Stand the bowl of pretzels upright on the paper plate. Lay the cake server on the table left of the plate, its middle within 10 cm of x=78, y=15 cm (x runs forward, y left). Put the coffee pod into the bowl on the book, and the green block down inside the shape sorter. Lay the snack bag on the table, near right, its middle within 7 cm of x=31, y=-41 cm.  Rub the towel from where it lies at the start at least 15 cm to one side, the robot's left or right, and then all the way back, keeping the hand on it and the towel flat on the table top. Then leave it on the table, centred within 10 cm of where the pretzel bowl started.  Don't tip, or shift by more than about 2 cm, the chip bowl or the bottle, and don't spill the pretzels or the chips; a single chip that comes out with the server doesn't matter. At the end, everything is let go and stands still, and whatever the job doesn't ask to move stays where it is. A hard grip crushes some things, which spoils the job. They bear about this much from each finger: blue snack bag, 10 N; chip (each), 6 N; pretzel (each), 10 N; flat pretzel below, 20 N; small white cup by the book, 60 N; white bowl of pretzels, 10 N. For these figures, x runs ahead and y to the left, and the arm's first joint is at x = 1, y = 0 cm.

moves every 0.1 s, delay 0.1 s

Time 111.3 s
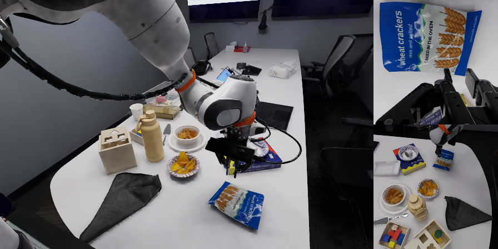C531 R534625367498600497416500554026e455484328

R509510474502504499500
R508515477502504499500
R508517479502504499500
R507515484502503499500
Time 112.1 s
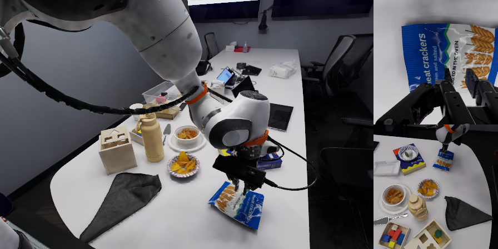C531 R538633356499600498420500560026e459488326

R503511501
R503510501502502499500
R503510501
R503508501
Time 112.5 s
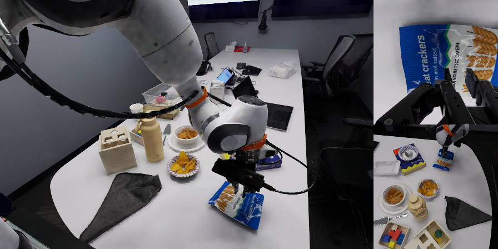C531 R538636356500600499420501560026e460489326

R503505501
R504503502
R504501502
R504500502
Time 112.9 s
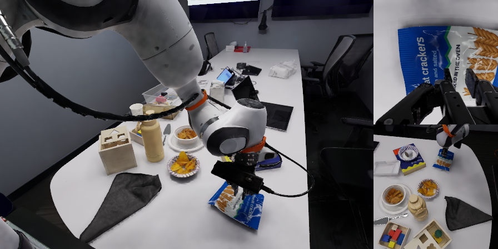C531 R538637355500600499420501561026e461490327

R504500502
R503500501
R502501501
hold
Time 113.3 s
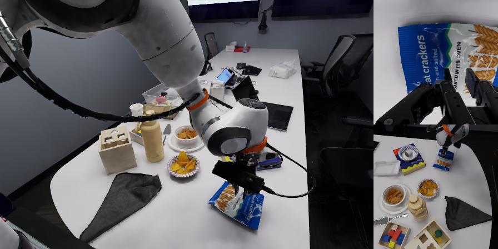C531 R538637356500600500421500561026e461490326

hold
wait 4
R498508500
R496516500500499500500
R495523500
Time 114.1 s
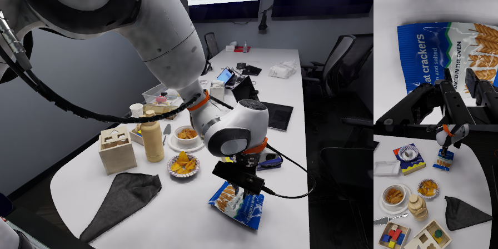C531 R538638356500600500421500561026e462491326

R495527500499498500500
R497523500
R500518501
R502513501
